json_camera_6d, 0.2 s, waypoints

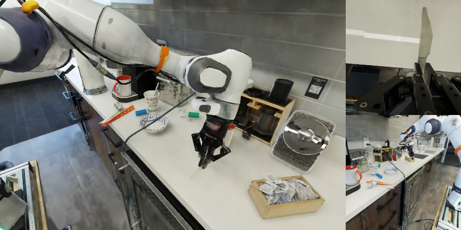R 99 158 551, -23 93 28, 73 36 -58, 11. Camera 519, 2 -85 -53
{"arm": {"position": [0.099, 0.158, 0.551], "rotation": [0.641, -0.065, 0.765, 0.731, 0.356, -0.582], "gripper": 0.011}}

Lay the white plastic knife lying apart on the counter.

{"arm": {"position": [0.122, 0.195, 0.575], "rotation": [0.716, -0.056, 0.696, 0.653, 0.409, -0.638], "gripper": 0.000}}
